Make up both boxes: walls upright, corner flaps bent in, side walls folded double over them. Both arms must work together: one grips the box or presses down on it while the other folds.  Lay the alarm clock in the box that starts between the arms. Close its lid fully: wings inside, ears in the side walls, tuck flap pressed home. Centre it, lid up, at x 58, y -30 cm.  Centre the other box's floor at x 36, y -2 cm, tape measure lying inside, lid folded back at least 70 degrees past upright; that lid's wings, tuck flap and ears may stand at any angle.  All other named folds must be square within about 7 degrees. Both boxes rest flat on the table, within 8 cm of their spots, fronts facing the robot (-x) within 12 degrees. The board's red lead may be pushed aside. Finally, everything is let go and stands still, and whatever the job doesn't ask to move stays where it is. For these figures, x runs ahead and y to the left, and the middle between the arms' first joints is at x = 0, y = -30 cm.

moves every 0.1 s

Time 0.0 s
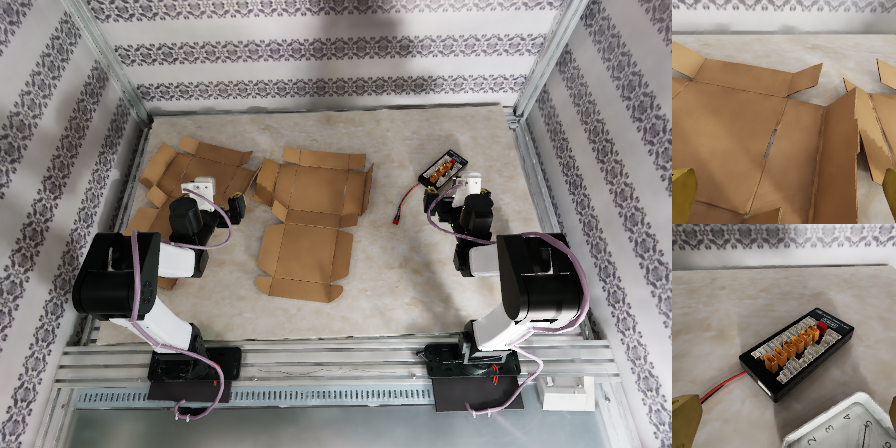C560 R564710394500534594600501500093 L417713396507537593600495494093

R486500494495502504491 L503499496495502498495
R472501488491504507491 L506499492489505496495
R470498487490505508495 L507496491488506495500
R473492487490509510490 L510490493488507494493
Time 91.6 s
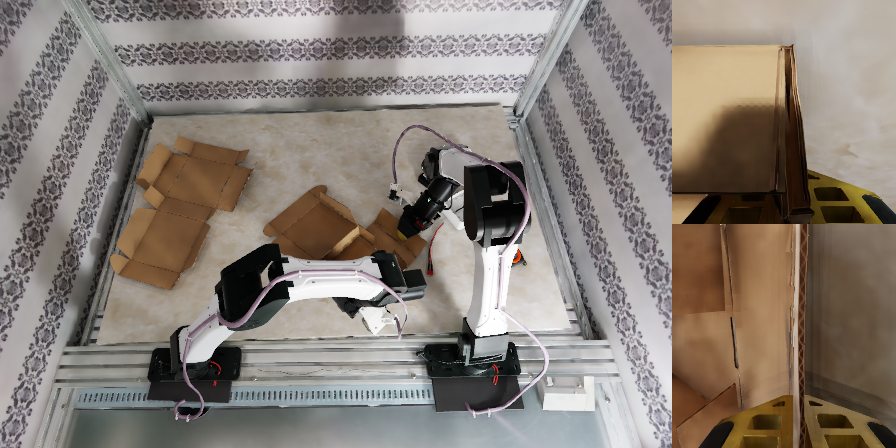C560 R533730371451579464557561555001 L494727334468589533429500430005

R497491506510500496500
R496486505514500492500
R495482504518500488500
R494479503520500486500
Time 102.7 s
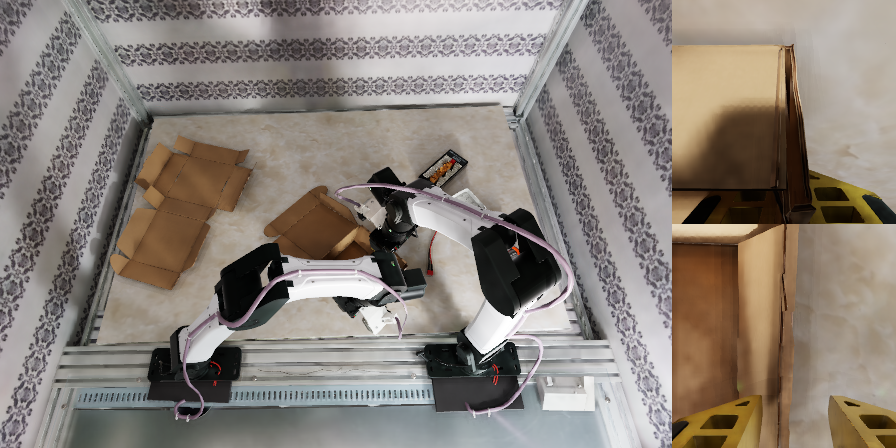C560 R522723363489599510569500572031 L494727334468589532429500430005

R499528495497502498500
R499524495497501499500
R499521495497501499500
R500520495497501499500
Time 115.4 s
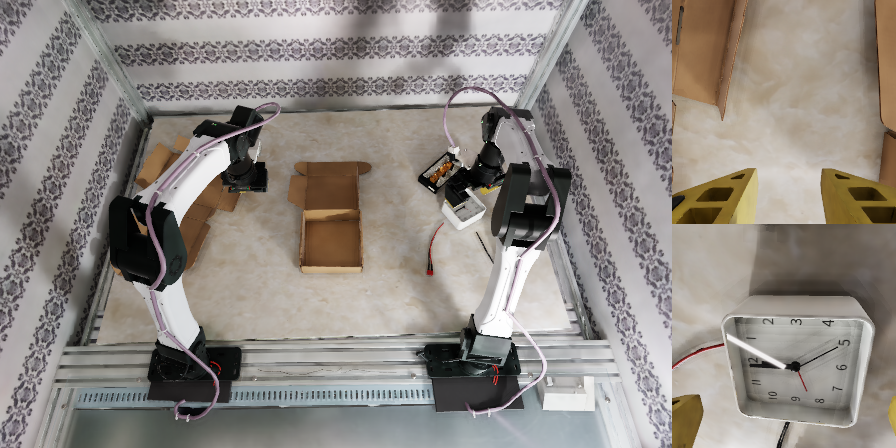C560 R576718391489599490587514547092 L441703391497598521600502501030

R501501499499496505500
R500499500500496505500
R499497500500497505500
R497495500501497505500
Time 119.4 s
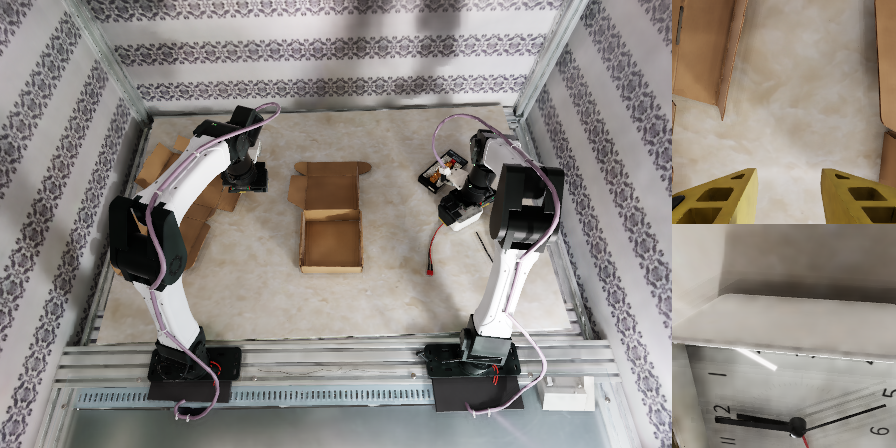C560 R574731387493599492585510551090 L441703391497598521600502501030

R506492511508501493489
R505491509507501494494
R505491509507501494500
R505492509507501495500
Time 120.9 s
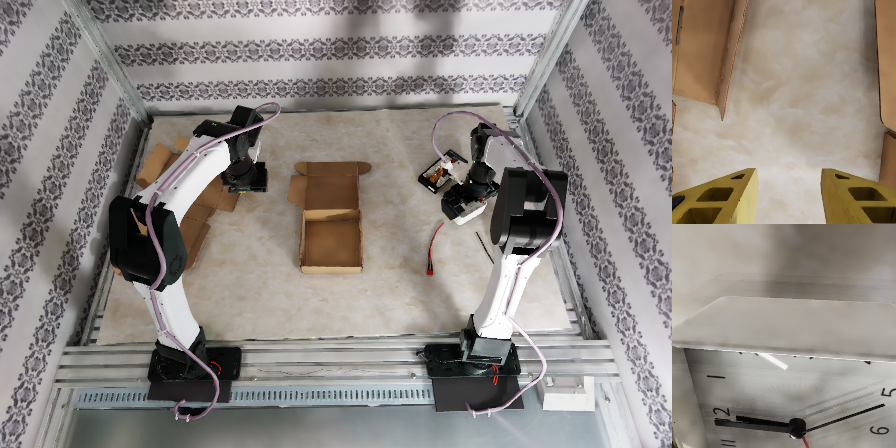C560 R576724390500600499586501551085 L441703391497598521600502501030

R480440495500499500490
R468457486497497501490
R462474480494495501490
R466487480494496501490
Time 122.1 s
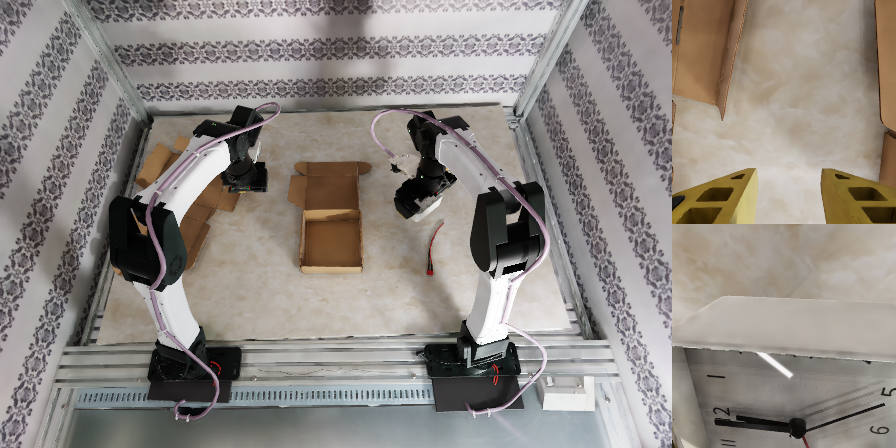C560 R541709382499600501577500564085 L441703391497598521600502501030

R473499485497498500490
R471499486497499500490
R465499484497498500490
R472499487497498500490
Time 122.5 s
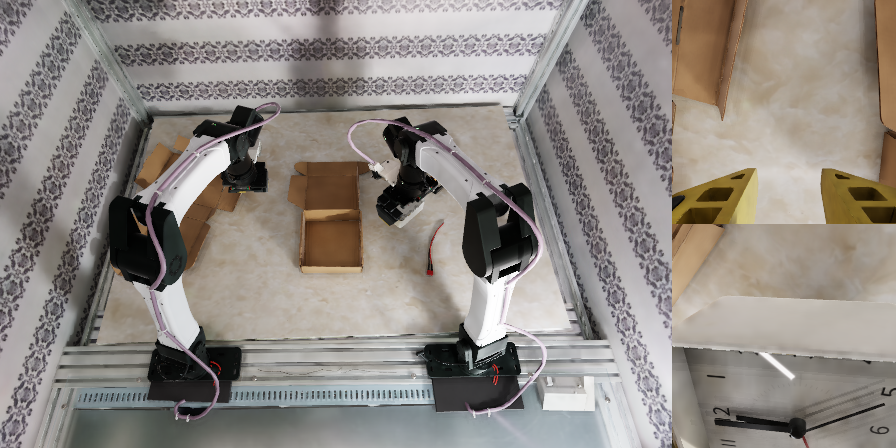C560 R531708379499600501574500568085 L441703391497598521600502501030

R472499488497499499490
R470498489497499499490
R463498489497498499490
R470500492497498499490
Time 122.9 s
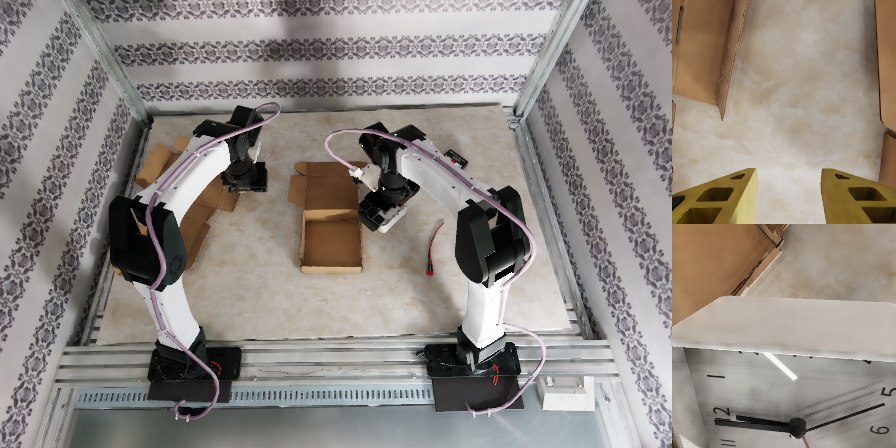C560 R520706375498600502571500571085 L441703391497598521600502501030

R471505492496499499490
R470509491495499498490
R463510490495498497490
R470509491495498498490
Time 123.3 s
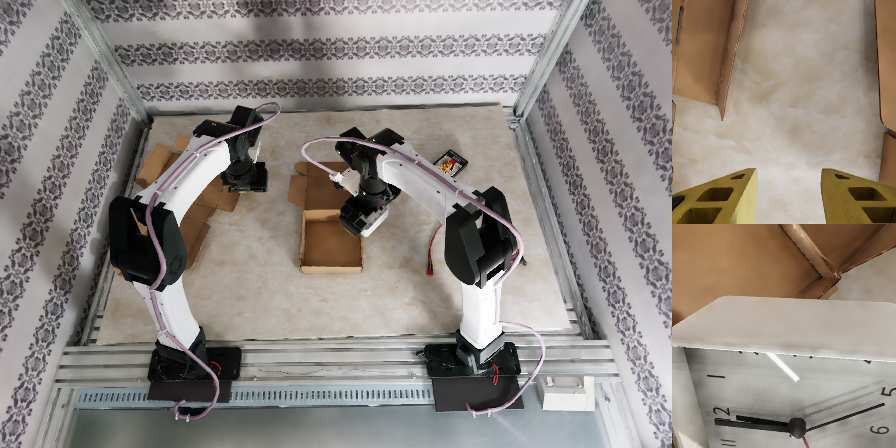C560 R509705372498600502568500574085 L441703391497598521600502501030

R470510491495498497490
R472510491495498497490
R469511493495498497490
R473511491495498497490
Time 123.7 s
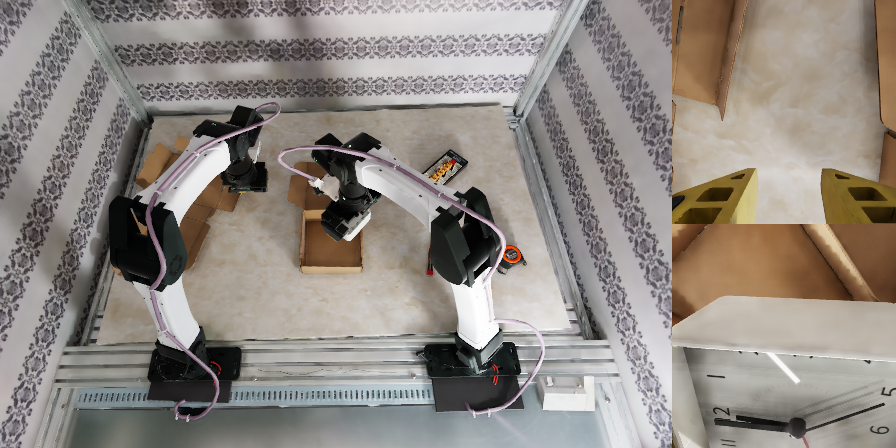C560 R499705370498600502564500576085 L441703391497598521600502501030

R479514492495499497490
R485515494495500497490
R486516496495500497490
R487516497496500497490
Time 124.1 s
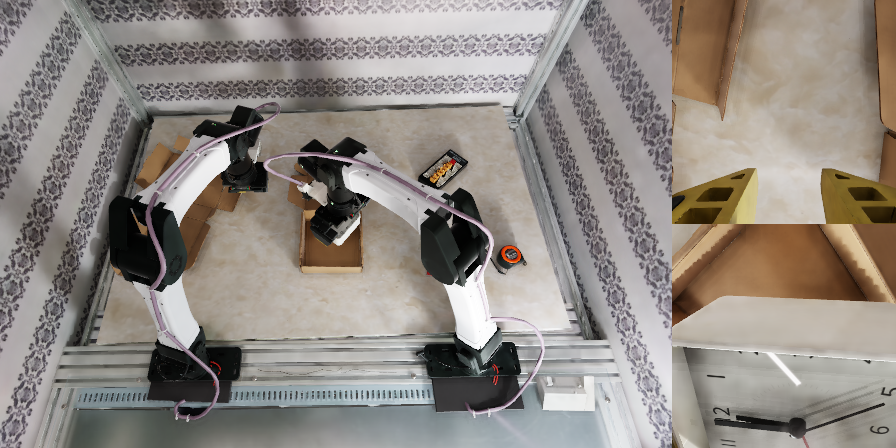C560 R494707368498600502563500577085 L441703391497598521600502501030

R488515497496500497490
R490514497496499497490
R489514498496499497490
R490515498496500497490
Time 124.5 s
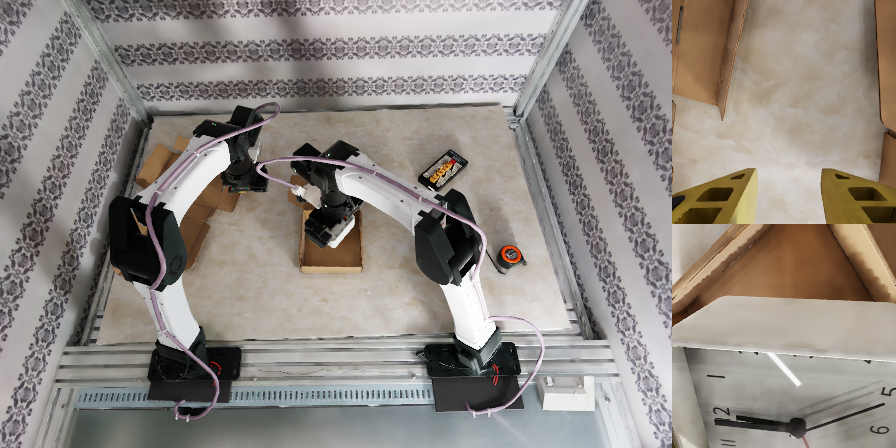C560 R491708367498600502562500578085 L441703391497598521600502501030

R491515498496500497490
R494514498496500497490
R496512500496500497490
R498512501496500497490
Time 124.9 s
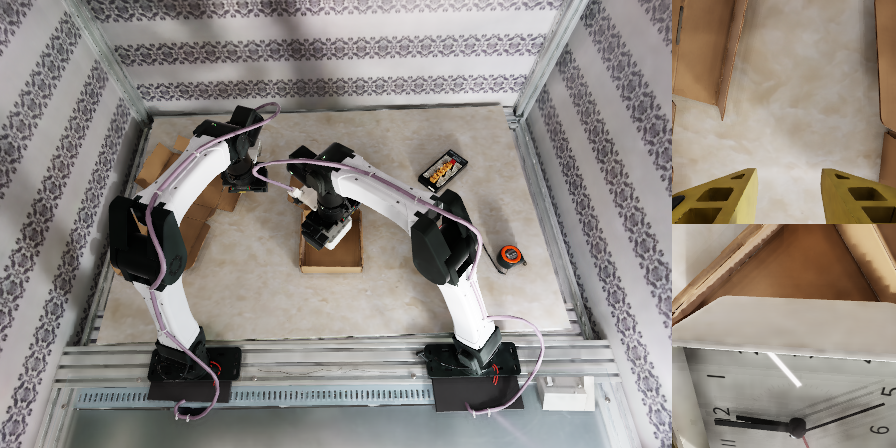C560 R489708366498600501562500578085 L441703391497598521600502501030

R498512501496500497490
R499512500496500497490
R499512499496500497490
R500511499497500497490
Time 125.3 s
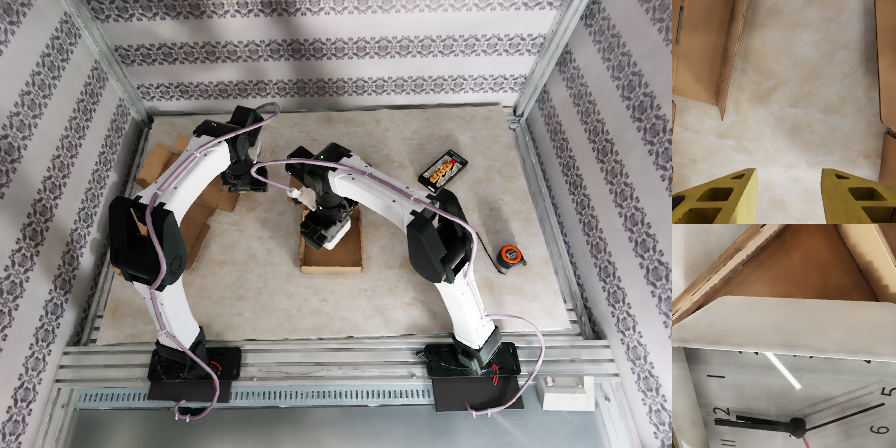C560 R489710367500600500562500578085 L441703391497598521600502501030

R500507498
R500502499
hold
hold
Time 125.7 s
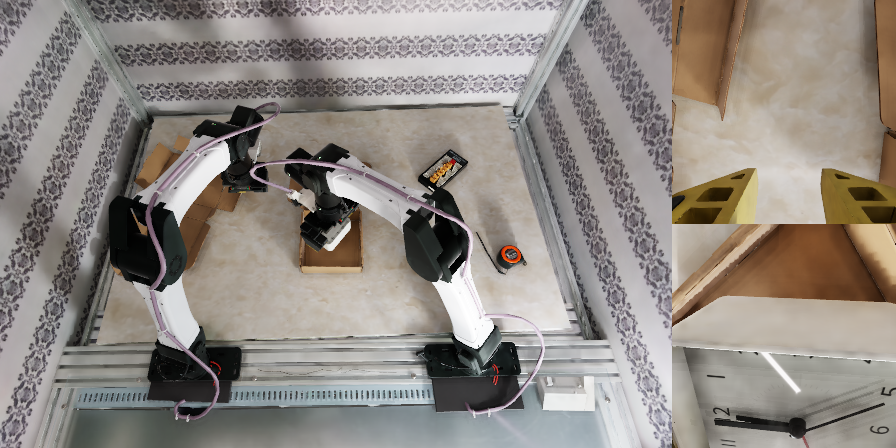C560 R489711367501600499562500578085 L441703391497598521600502501030

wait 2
R500510503
R500519506
R500529507
R501536507
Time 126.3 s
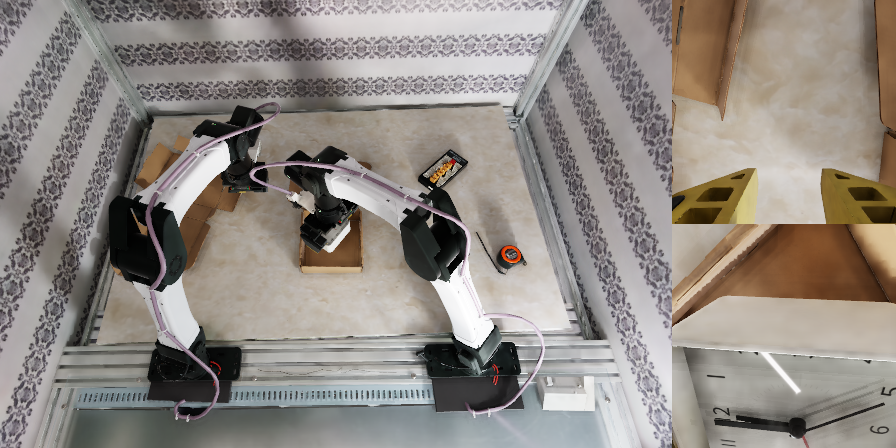C560 R489715367502600498562501578085 L441703391497598521600502501030

R501539505
R499538506
R498527507502500503490
R497517507502500503490
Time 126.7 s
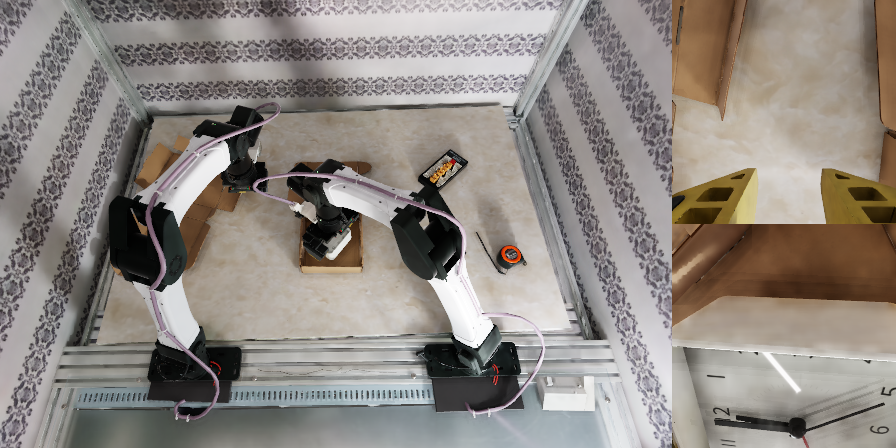C560 R489724366503600497562501578085 L441703391497598521600502501030

R498512507502500503490
R499512506
R501514504
R503515503
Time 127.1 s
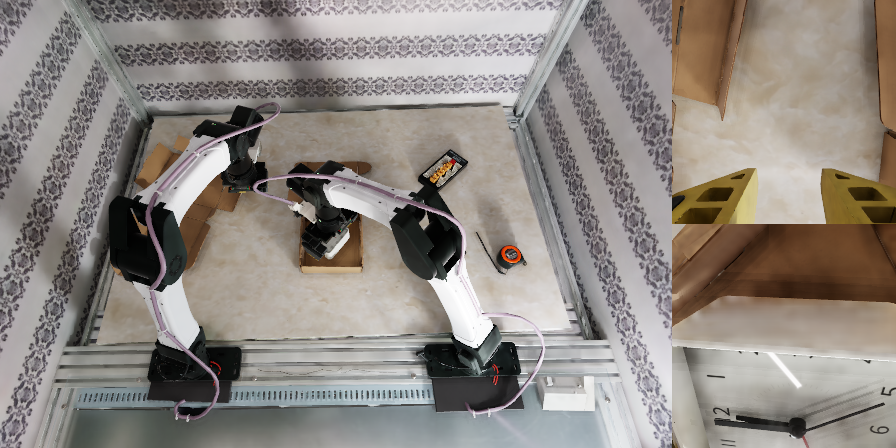C560 R488725367501600499562500578085 L441703391497598521600502501030

R503514503
R502512503
R502510503500500500507
R503509503
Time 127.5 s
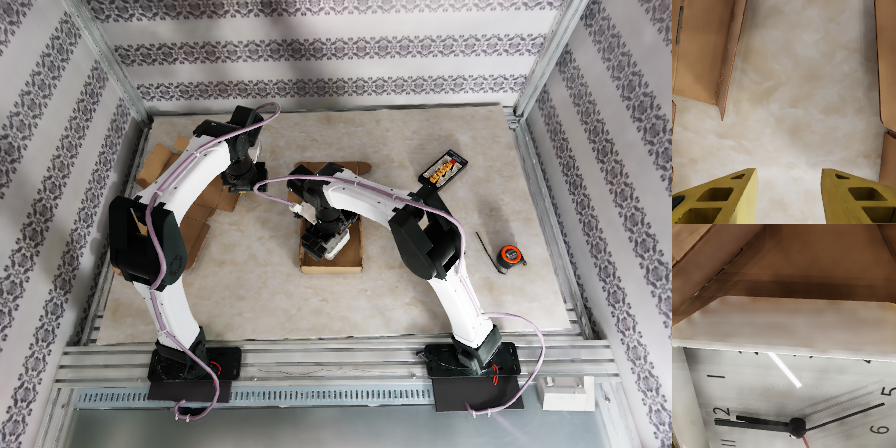C560 R488726367501600498562500578085 L441703391497598521600502501030

R503509503
R503508503
R503507502
R503505502500500500514
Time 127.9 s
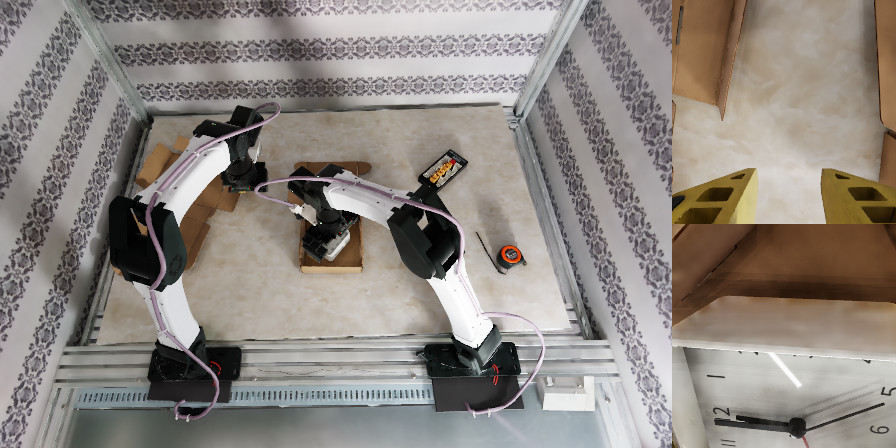C560 R489728367502600498562500578086 L441703391497598521600502501030

R501502502500500501508
R500501502500499501506
hold
hold
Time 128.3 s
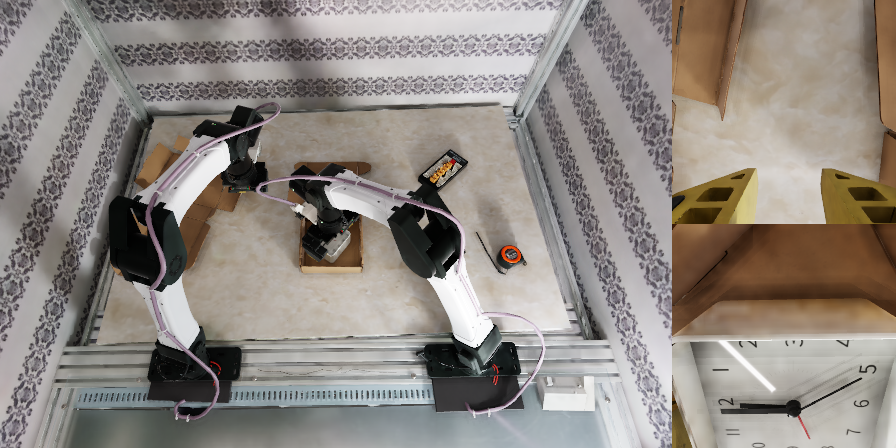C560 R489728368501600499562500578092 L441703391497598521600502501030

R501501498
R500490498
R500480499
R500470499
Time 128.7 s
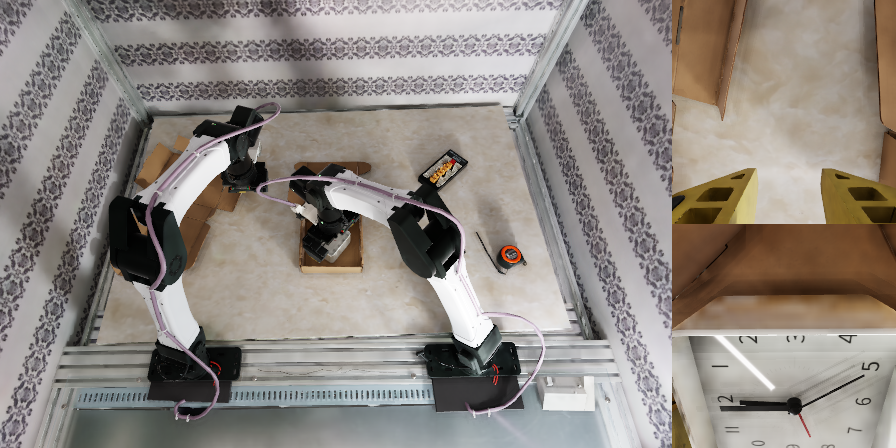C560 R489728368501600498562500579092 L441703391497598521600502501030

R499461499
R499456499
R501454497
R508458507501508500492
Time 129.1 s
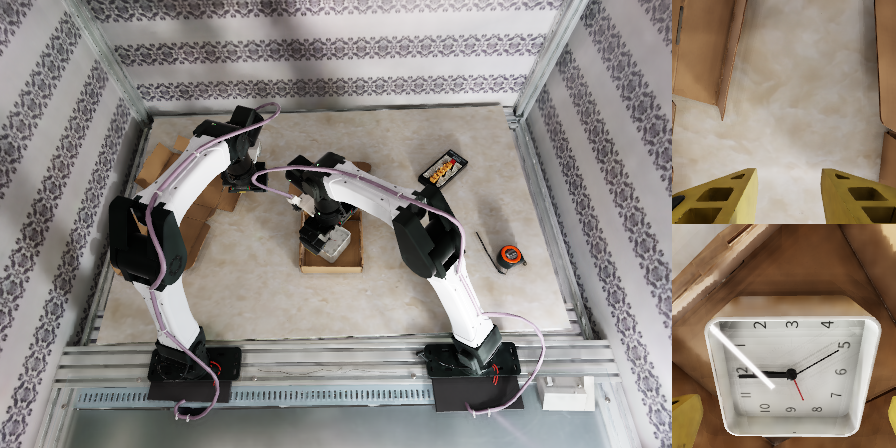C560 R488719370501600499562500579091 L441703391497598521600502501030

R515464517502516501492
R520469526503523501486
R521472531504526501490
R519474532505527501486
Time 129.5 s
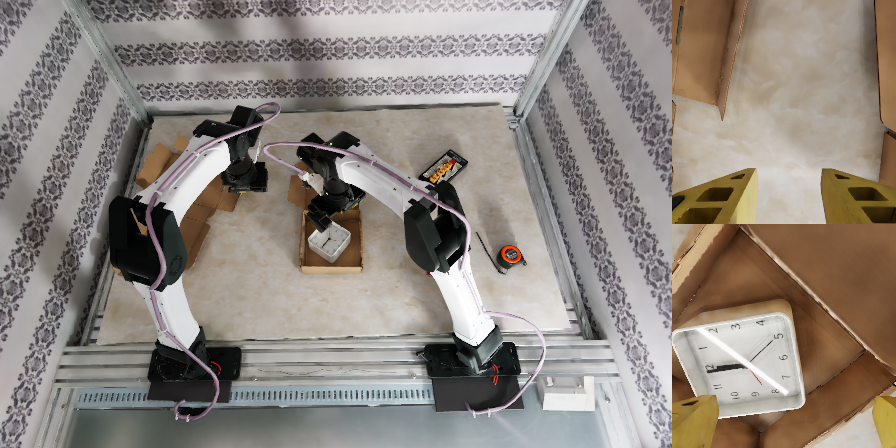C560 R493712379497600503576500565074 L441703391497598521600502501030

R517479531504527501490
R519484530503528500486
R520485531503528499490
R521484531503529499486
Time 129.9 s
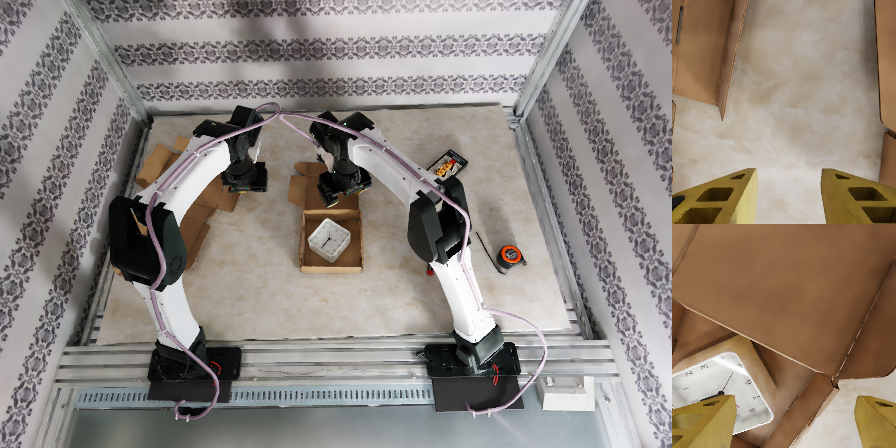C560 R497708390495600507590502543055 L441703391497598521600502501030

R520483530504528499490
R517486520503521498495
R516489516502519497490
R514491514502518497491
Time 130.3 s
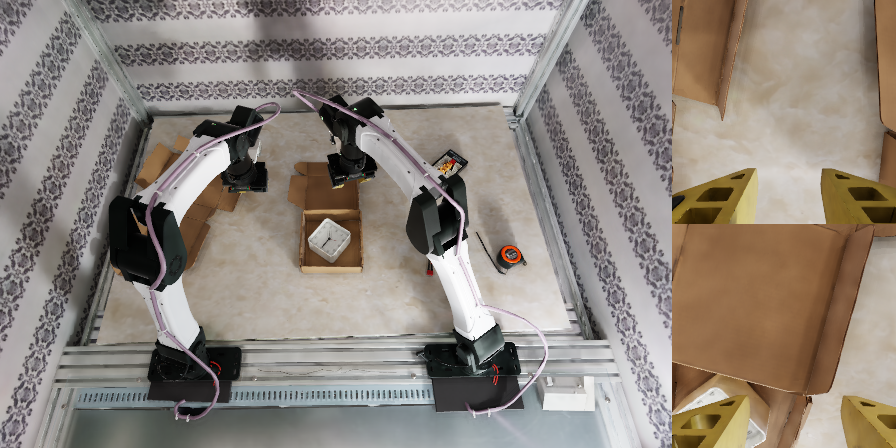C560 R501705398495599511597502524042 L441703391497598521600502501030

R514492515502518497495
R514493511502515497500
R514496509502513497494
R512498507502510497494
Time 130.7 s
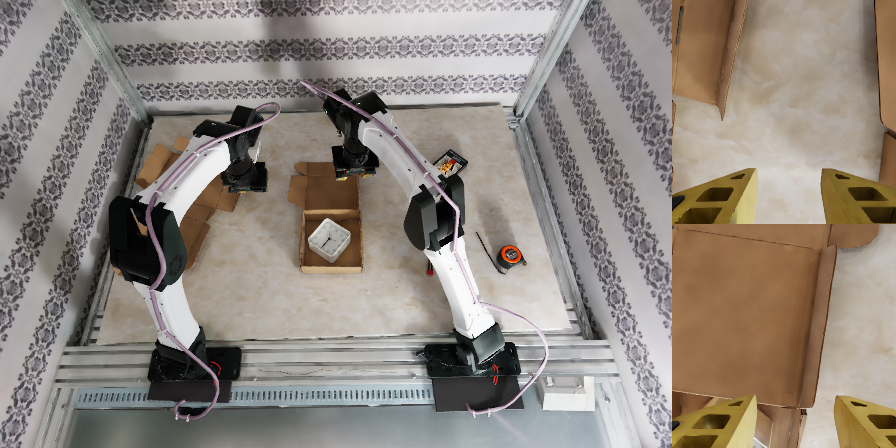C560 R503704401496599512599503513036 L441703391497598521600502501030

R510500507502509497500
R509502508502508497500
R508503510502508497500
R508503511503508498500
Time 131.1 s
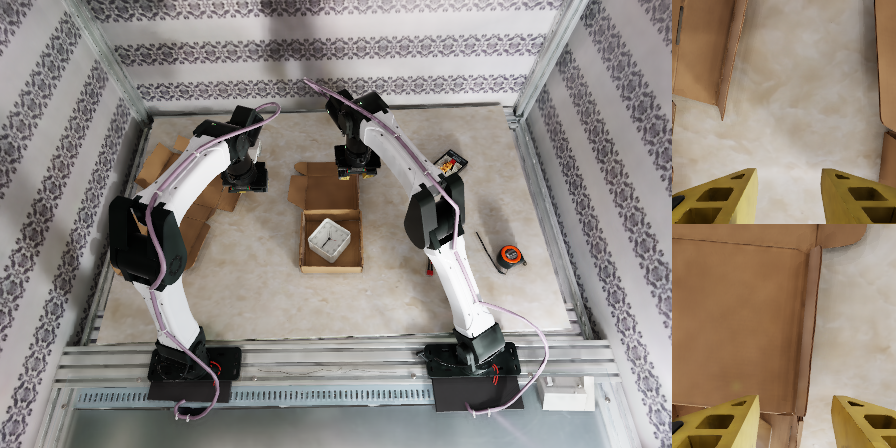C560 R504706402497599511600502507034 L441703391497598521600502501030

R507499510503507498500
R506496508504506498500
R504495506504504498500
R503495506504503498500
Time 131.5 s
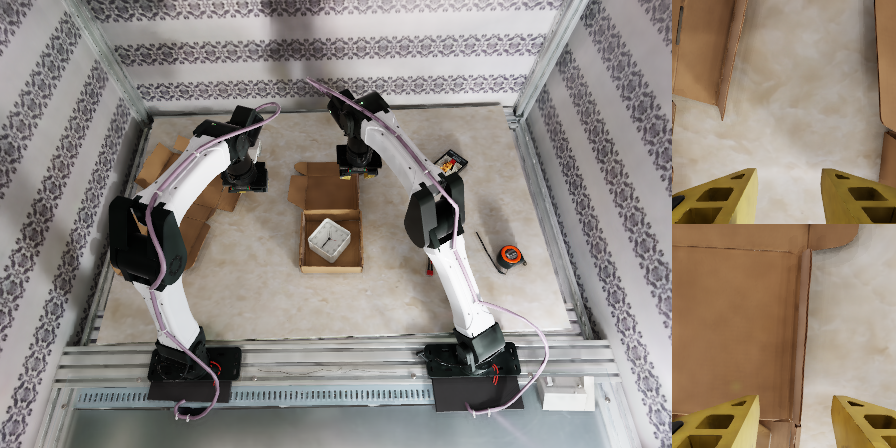C560 R505707403498599511600502505034 L441703391497598521600502501030

R503495506503503498500
R503495505503503498500
R502495505503503498500
R502497503502502499500
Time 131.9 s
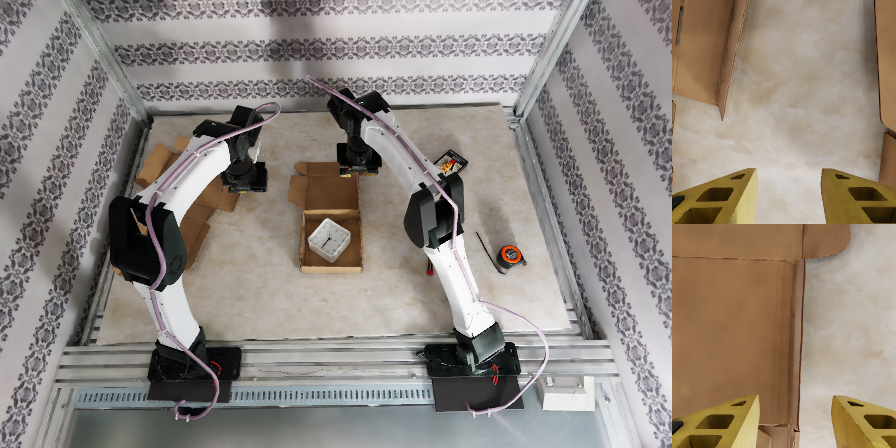C560 R506706404499599514600501502034 L441703391497598521600502501030

R501497502
hold
hold
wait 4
R501512497
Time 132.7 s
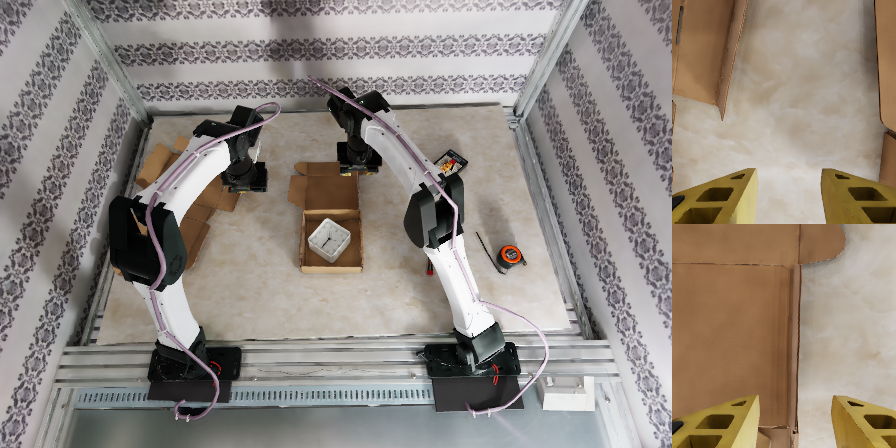C560 R506706405500599514600500502034 L441703391497598521600502501030

R503524495
R502530492
R498516496504500503500
R492502502509500505500
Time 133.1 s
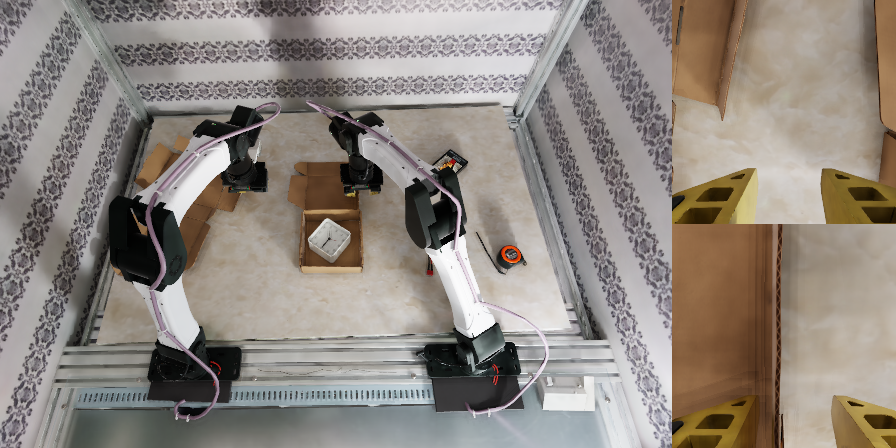C560 R509722400505600505600495502034 L441703391497598521600502501030

R490497503510500506500
R492492503509501506500
R492488503508500505500
R493488502506500504491
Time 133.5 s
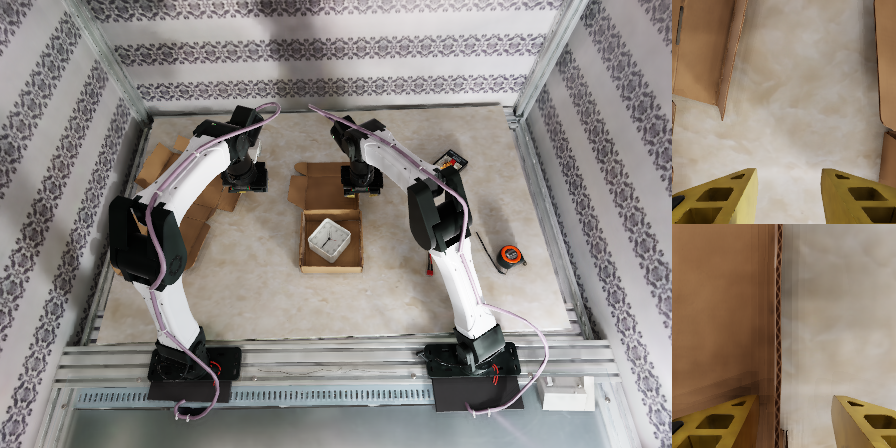C560 R508724401502599510600498500032 L441703391497598521600502501030

R494487500505499503491
R495487498504499502487
R495486497503499502491
R496487498503499502495
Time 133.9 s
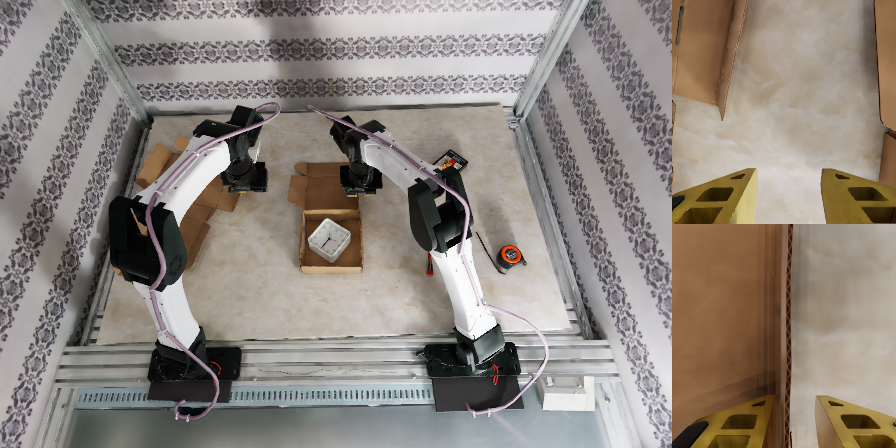C560 R508723401501599512600499500018 L441703391497598521600502501030

R497489500
R498494500
hold
R500502500499500500492
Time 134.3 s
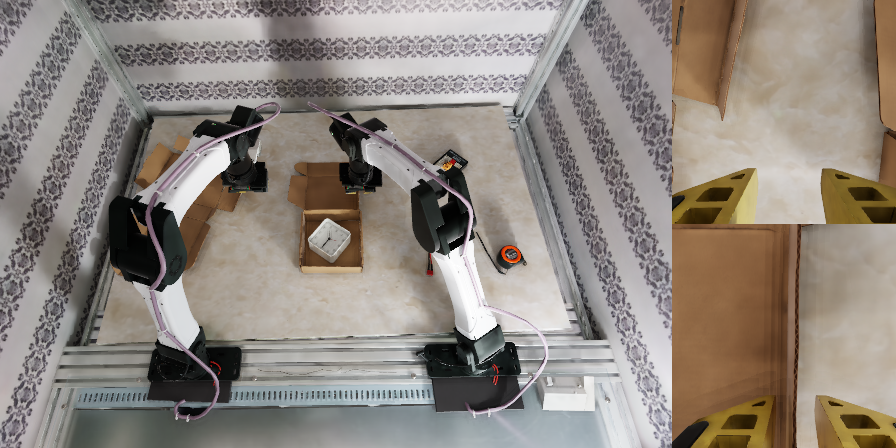C560 R507720401500599514600500501016 L441703391497598521600502501030

R500502499499500500492
R500502499499500500486
R499502500499500500490
R500502500499500498500
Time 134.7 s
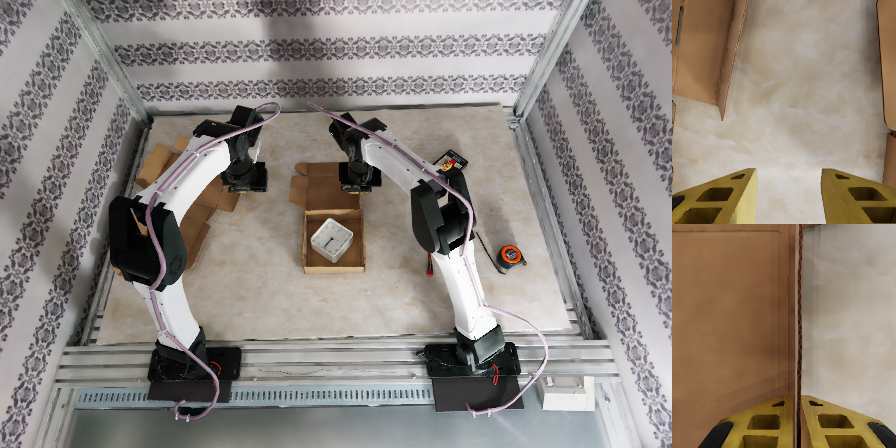C560 R507720401499599514600500500001 L441703391497598521600502501030

R500502500
hold
R501502500
R501500499507499497499 L502495502506504496505
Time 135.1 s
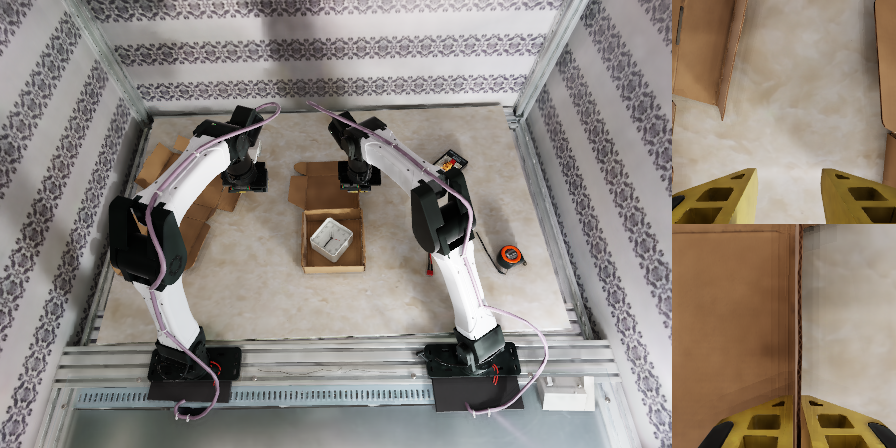C560 R506719401500599515600500501001 L441703391498598521600502501031

R502498498514500497499 L504490504512507492505
R502495497520500498499 L506486505516510489500
R500489499524500500499 L507483510520511487500
R500488503526500501499 L509483515522512487500
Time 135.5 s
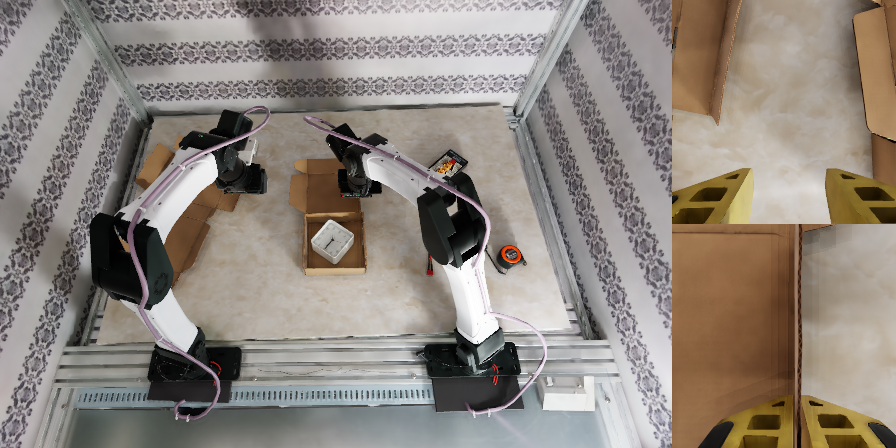C560 R507718398502595532600497502001 L442699389508594533600494494034

R500488505527501501499 L511485516522513487500
R499487505528501501500 L512484518522514486500
R500487504528501501499 L513481518523514486500
R500488502528501501499 L513479518524515486506
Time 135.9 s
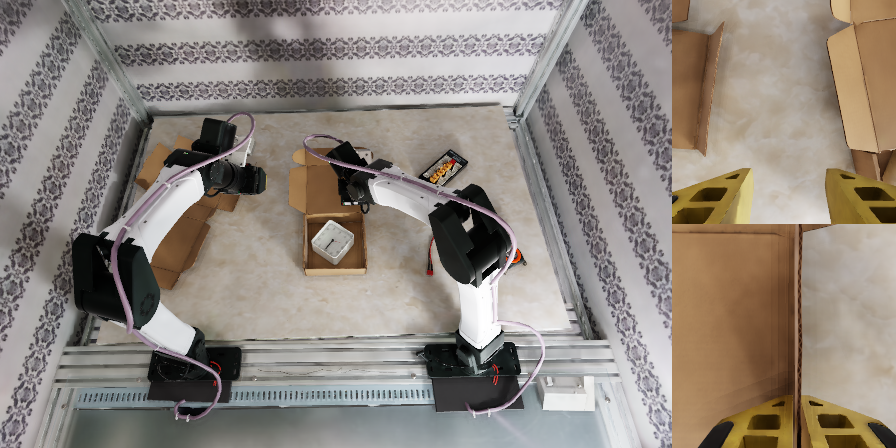C560 R507715397502584554600497501001 L443696391523585547597484482036

R500488501528501501499 L514478517525515486506
R500489500528501501500 L514476517526515485500
R500489500528500501499 L514475517526515485500
R500489499528500501500 L514473516527515485500
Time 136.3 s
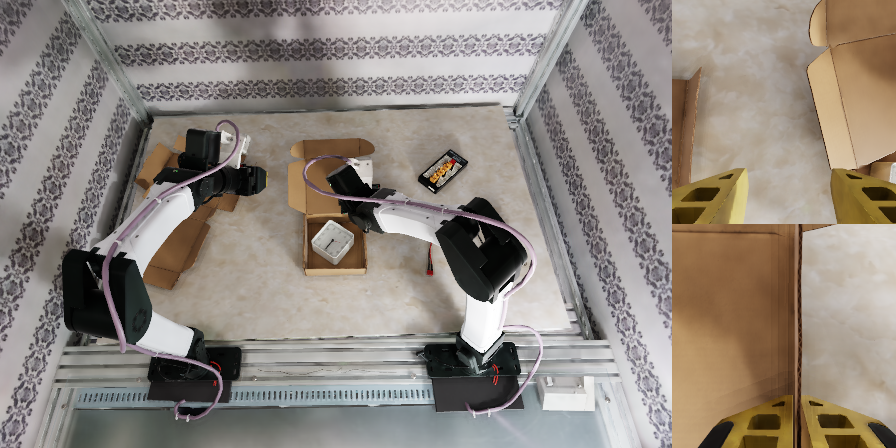C560 R507712395502567574600496500001 L445692394539571558592476468040

R500490498528500502500 L514471516527515485500
R500491497528500502500 L514470514528515486500
R500491496528500502500 L514468513528515486500
R500492495527499502500 L515469513529516486505
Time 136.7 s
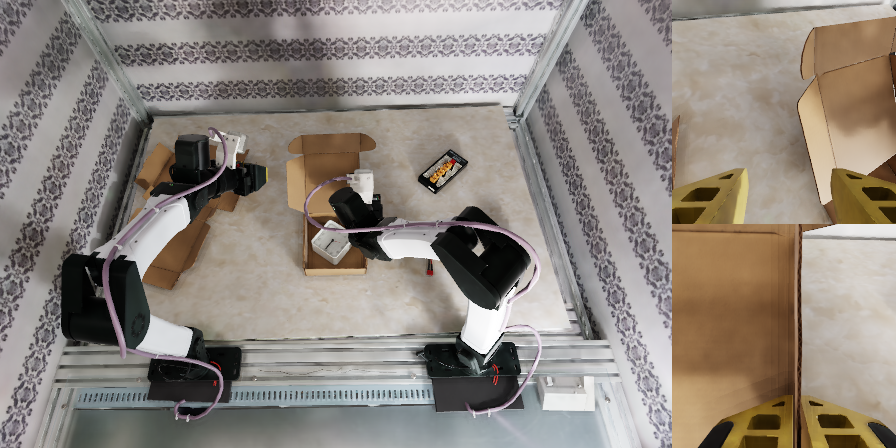C560 R507710393502545589600496499001 L448688396554554565584471454041

R500492494527499501499 L516470513529516486505
R500494497520499501500 L513475510524512489500
R500495499513500501500 L512485510517509493500
R500497500507499501500 L511494510511506495500
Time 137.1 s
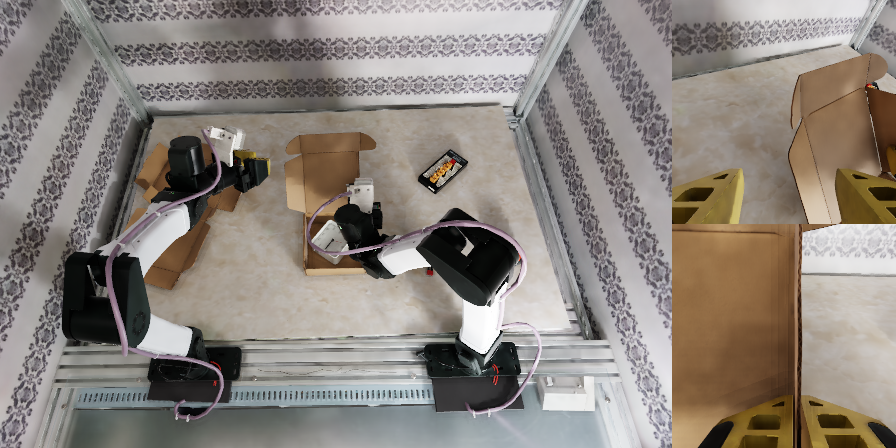C560 R506709392502530595600496499001 L451682399564535568576474441044

R501498500505500501500 L509502510507505496500
R502498499504500501500 L509505509505504497500
R502498499504500501500 L510506508504503497500
R502498499503500501500 L510506507504503497500
